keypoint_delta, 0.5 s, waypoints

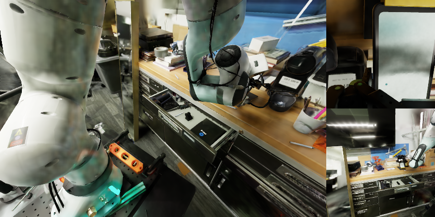R 386 329 572, 61 57 55, -62 -8 78, 84. Camera 429, -2 65 76, 100 3 0

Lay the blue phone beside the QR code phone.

R498507522513491463527506485
